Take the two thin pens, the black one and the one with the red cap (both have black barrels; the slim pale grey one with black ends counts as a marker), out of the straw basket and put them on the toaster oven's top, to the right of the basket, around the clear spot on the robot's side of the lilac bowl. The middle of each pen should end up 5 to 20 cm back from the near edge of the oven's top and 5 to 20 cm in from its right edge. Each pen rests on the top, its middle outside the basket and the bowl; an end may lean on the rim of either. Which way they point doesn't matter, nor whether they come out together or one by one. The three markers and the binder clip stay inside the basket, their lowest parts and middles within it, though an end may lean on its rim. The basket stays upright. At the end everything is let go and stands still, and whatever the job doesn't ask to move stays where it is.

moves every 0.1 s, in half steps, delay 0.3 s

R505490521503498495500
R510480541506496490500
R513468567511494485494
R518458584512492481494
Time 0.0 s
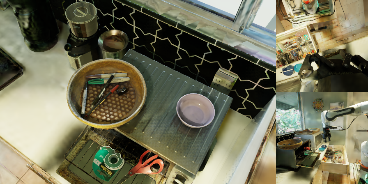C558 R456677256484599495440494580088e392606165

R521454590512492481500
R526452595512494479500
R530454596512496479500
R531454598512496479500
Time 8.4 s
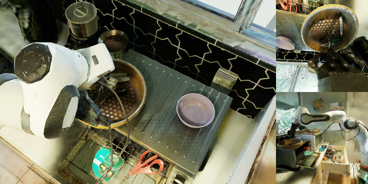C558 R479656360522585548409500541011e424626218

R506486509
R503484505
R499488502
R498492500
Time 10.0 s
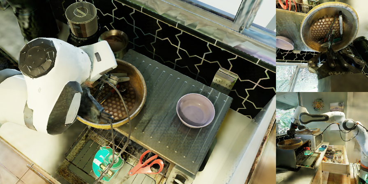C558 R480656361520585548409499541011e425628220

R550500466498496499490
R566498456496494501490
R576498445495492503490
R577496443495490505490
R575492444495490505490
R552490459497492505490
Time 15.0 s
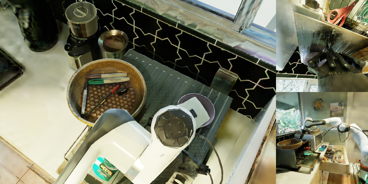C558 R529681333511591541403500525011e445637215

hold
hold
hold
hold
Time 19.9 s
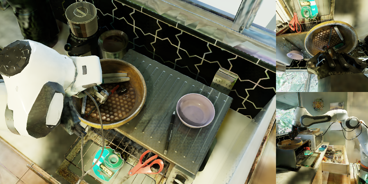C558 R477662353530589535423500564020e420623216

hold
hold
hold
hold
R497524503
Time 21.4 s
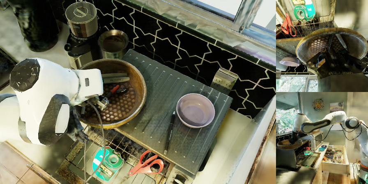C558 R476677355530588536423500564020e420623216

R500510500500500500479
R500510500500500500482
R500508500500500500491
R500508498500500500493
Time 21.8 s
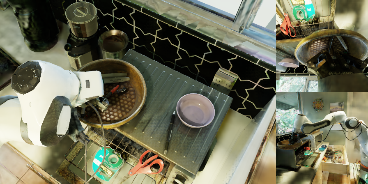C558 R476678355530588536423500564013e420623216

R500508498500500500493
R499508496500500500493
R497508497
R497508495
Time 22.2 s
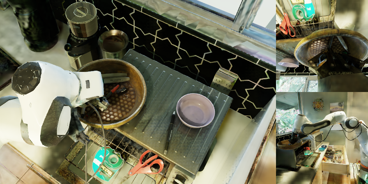C558 R476678355530588537423500563007e420623216

R497508495
R497508495
R497484495
R497462495
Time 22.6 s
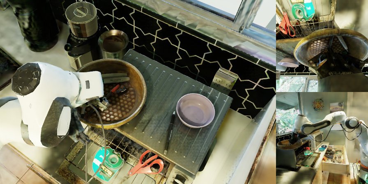C558 R476678355530588537423500563007e420623216

R500428492497498503493
R506394488499496502493
R514368482500486502493
R521360477500478502493
R518392481501478504493
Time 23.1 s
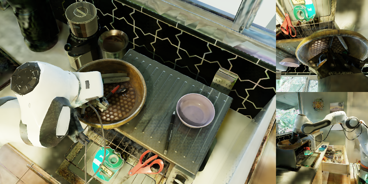C558 R476677354531588536423501564007e420622216

R512428491501484504493
R500458502501488506493
R494474510501490506493
R493476512501490506493
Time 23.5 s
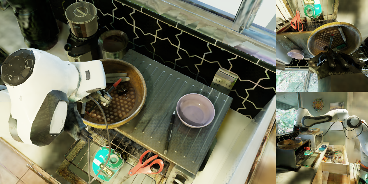C558 R480662350530588537420502560007e419621213

R494476512501490506493
R499474513503492503493
R503474512
R505478511
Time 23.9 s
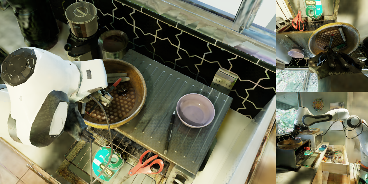C558 R479661349528588537419501559007e420620213

R504486507
R501494506
hold
hold
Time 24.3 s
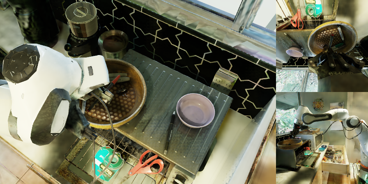C558 R479658350526588539417500556007e420621213

hold
hold
hold
hold
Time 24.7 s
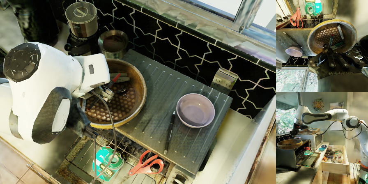C558 R479658351526588539417499556007e421622214

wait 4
R524498480500496500493
R549498464500492500493
R563498454500488500493
R575498444500486500493
R575498442500484498493
R574500440500482498493
R547502454501486498493
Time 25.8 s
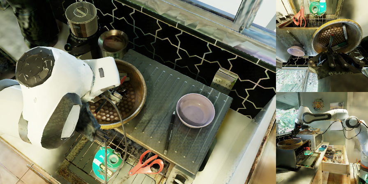C558 R486658348524589540415499553007e423622213

R547506454502486500493
R550508451502484500493
R561510445502482500493
R549508456501486498493
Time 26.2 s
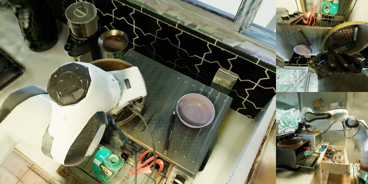C558 R497657340522589541412500547007e426621210

R551514455501486498493
R551520455501484498493
R559526451502482500493
R562548465502480500493
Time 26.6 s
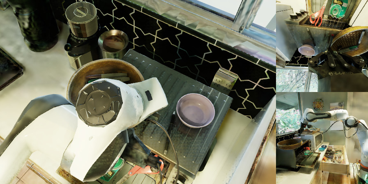C558 R507658334518589542409500541007e429621207

R559566482502480500493
R546572502502482500493
R532574523504488499493
R520564534504492499493
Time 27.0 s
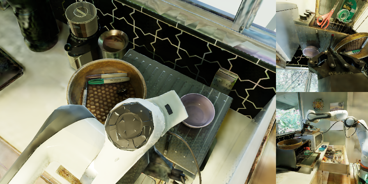C558 R515661327515589543405500532007e431621205

R513552538504494499493
R512540534503496497493
R513524528505498497493
R514516525505498497493
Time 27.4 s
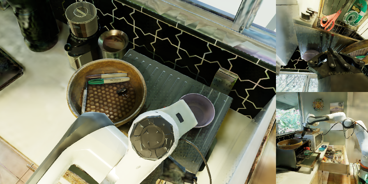C558 R519672328511589543404499527007e436624207

R514514524
R514514524
R514516525
R514516525
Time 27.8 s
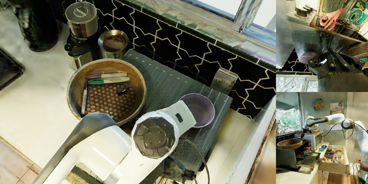C558 R520677331510589544403499525007e437626209

R514516525
R516514523
R515510519
R514506515
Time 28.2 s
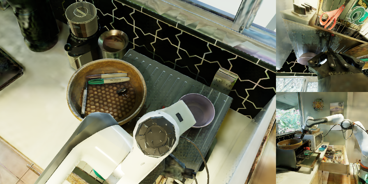C558 R520679332510589544403498525007e438628210

R513504513
R511504512
R511504512
R511504512
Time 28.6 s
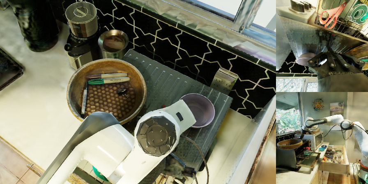C558 R520680334510589545403498525007e439629211

R511504510
R510502506
R506502501
R506502499
R503502497
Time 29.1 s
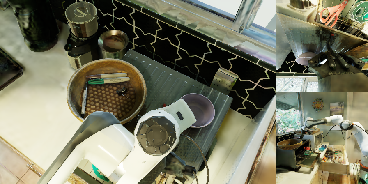C558 R521681335510588546403498525007e439629211

R503502495
R501502496
R501502496
hold
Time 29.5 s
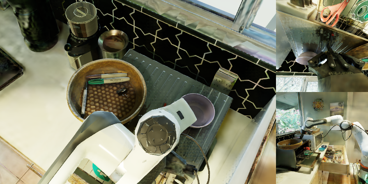C558 R522681336511588546403499525007e439630211

hold
hold
hold
hold
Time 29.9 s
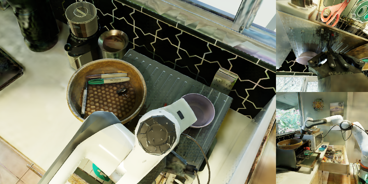C558 R522681335511588546403500525007e439630211

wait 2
R498502499498500500514
R498502499498500500511
R498502499498500500510
R496498499
R496498499
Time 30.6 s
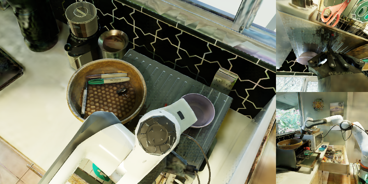C558 R522681335512588546403500525011e439630211

R496498499
R496498499
R496498499
R496498499
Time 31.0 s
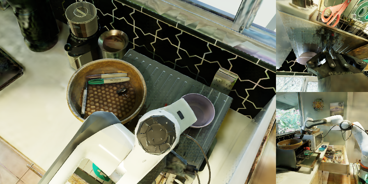C558 R522681335512588546403500525018e439630212

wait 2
R498476490
R496452482
R493418469
R488390458
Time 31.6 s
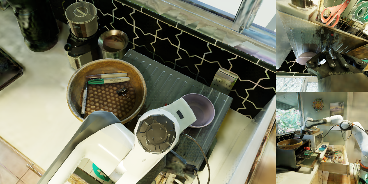C558 R522681335511589545403500524018e439630211

R481376445
R477376436
R473388436504502501540
R472402441505502503540
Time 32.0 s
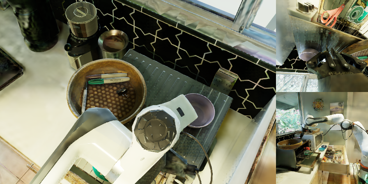C558 R520672332511589544403500524018e437627210

R476438460505500503540
R482470477505500505540
R488494491505500505540
R491506498505500505540
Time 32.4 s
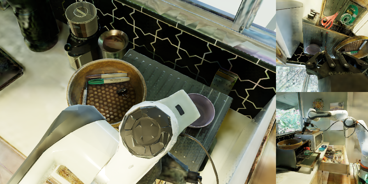C558 R518654323513589544403502525033e433622205

R493506497505500505533
R494502499505500505524
R496498499505500503516
R498496499504498499507
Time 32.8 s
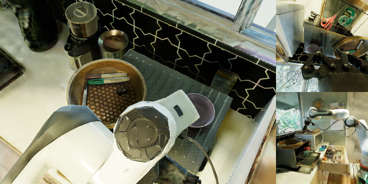C558 R517652321513589543403502525068e432620203

R498494500
R499496502
hold
hold
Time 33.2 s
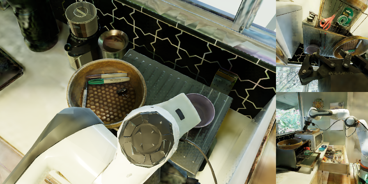C558 R516652321511589544404499526088e431620202

hold
hold
hold
hold
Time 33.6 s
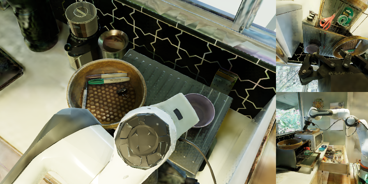C558 R516652321512588545403500525088e431619202

hold
hold
hold
hold
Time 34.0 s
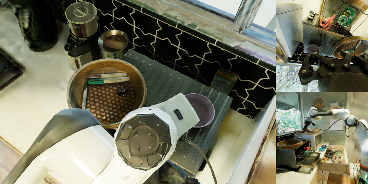C558 R516652321512588545403500525088e431619202

hold
hold
hold
hold
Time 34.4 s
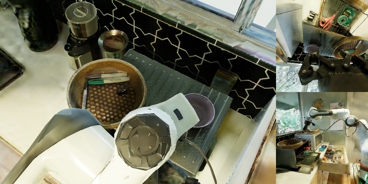C558 R516652321512588545403500525088e431619202

hold
hold
hold
hold
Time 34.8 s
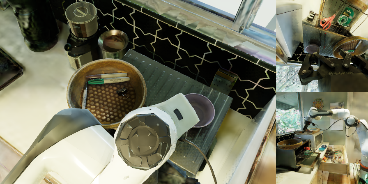C558 R516652321512588545403500525088e431619202

done
